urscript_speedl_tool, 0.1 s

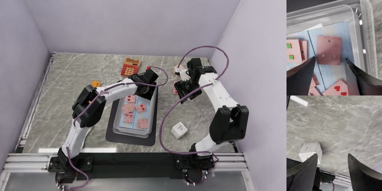R 279 783 487, -11 97 21, 88 0 47, 55. L 59 854 553, 18 83 54, 93 3 -36, 56. Camera 933, 6 84 54, 100 -7 0

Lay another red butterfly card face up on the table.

speedl(in_tool([0.000, 0.000, 0.000, 0.00, 0.00, 0.00]), a=5) # right
rq_move(88) # right
speedl(in_tool([0.004, -0.008, -0.001, 0.03, 0.04, 0.01]), a=5) # left
rq_move(86) # left
